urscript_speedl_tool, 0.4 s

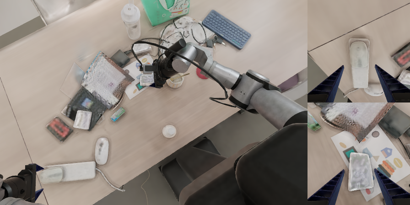R -21 889 291, -58 81 -5, -8 1 100, 77. L -485 805 -190, -8 100 -1, -9 0 100, 82. Camera 928, 0 98 18, 100 0 0

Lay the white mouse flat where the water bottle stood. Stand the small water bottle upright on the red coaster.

speedl(in_tool([0.037, 0.000, -0.050, 0.00, 0.00, 0.01]), a=5) # right
rq_move(64) # right
speedl(in_tool([0.000, 0.000, 0.000, 0.00, 0.00, 0.00]), a=5) # left
rq_move(50) # left
